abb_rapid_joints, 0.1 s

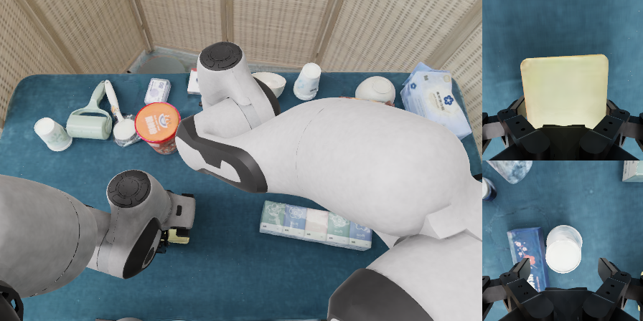R joints 22 21 11 -117 -6 138 86, 498 70 113, -1 0 -100, -100 8 1, 85. L joints -10 2 1 -173 2 174 32, 292 201 21, 0 0 -100, -100 -3 0, 85. Camera 159 8 857, 37 3 -93, 10 -99 1
T_ROB_R: MoveAbsJ [21.8,21.5,11.4,-117.5,-6.1,138.1,86.3], vmax, fine, tool0;
T_ROB_R: g_MoveTo 84.6;
T_ROB_L: MoveAbsJ [-9.5,1.8,0.9,-173.0,2.4,174.5,32.1], vmax, fine, tool0;
T_ROB_L: g_MoveTo 84.9;

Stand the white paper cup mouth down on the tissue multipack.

T_ROB_R: MoveAbsJ [22.1,23.7,11.0,-117.4,-6.8,140.2,86.8], vmax, fine, tool0;
T_ROB_R: g_MoveTo 67.6;
T_ROB_L: g_MoveTo 85.0;
